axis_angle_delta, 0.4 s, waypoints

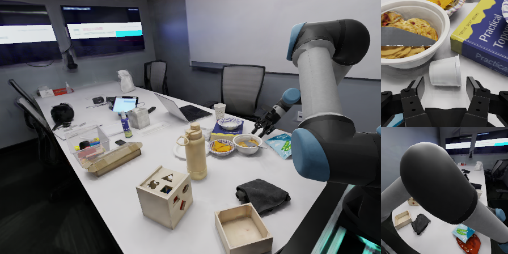R 565 -379 47, 32 67 -67, 90 -43 0, 54. Camera 28 535 589, 71 -56 -42, -65 -76 -9

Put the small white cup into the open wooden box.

position: 1.0 2.4 -2.2; rotation: 0.63 -0.04 0.77 0.3; gripper: 5.4
